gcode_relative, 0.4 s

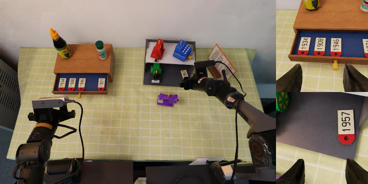R 375 -195 113, 52 20 -83, 20 -97 -11, 42. L 215 316 246, 83 11 -55, 9 -99 -6, 41. Camera -13 19 861, 40 2 -91, 2 -100 -1

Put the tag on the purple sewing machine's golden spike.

T1 G91 G1 X16.9 Y-12.2 Z-23.9 A-4.0 B2.2 C-0.3 S41.7
T2 G91 G1 X0.0 Y0.0 Z0.0 A0.0 B0.0 C0.0 S42.2
